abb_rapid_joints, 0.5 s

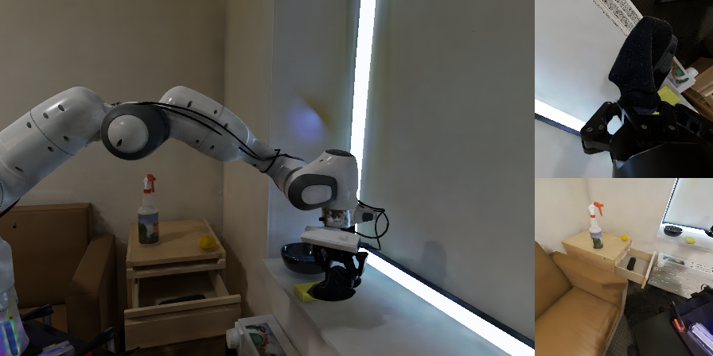R joints -52 53 4 -69 4 128 -48, 538 -579 144, 16 -1 -99, 10 100 1, 61. Camera -345 -807 554, 88 45 -16, 46 -89 3
MoveAbsJ [-51.6,52.8,4.3,-68.8,4.1,127.9,-47.7], vmax, fine, tool0;
g_MoveTo 61.0;

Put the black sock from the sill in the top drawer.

MoveAbsJ [-51.8,53.6,4.6,-67.8,4.1,128.1,-47.9], vmax, fine, tool0;
g_MoveTo 23.0;
